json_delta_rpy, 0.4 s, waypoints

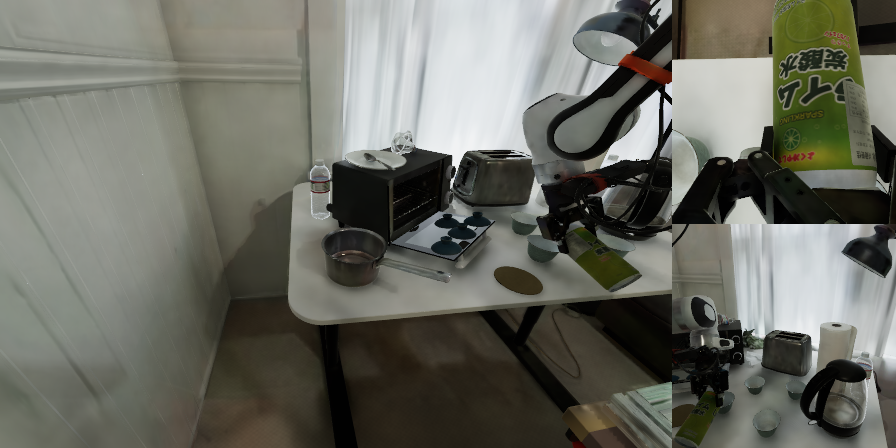R 359 31 83, -38 -32 -87, -2 94 -33, 64. Camera -75 690 433, 86 -16 -48, -17 -98 1

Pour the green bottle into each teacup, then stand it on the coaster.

{"arm": {"position": {"x": 15.0, "y": 2.1, "z": 33.1}, "rotation": {"roll": 4.3, "pitch": -31.2, "yaw": 0.0}, "grip": 0.30}}
